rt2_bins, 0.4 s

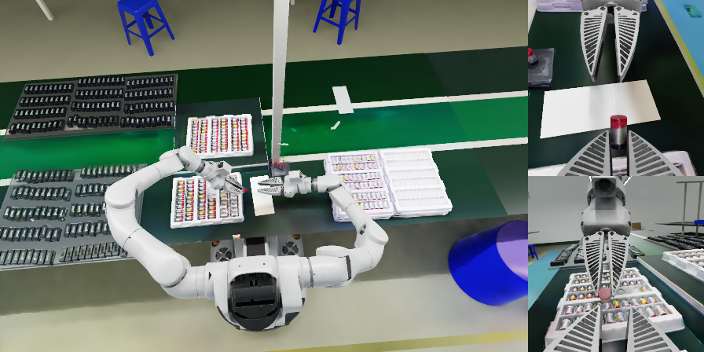R 488 -45 112, 14 97 -20, 99 -15 -7, 28. L 484 53 105, -12 -63 -77, -99 11 6, 17. Camera -183 -22 1393, 49 -3 -87, -8 -100 -1

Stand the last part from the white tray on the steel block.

0 123 134 128 134 127 132 198 127 118 130 112 130 128 227
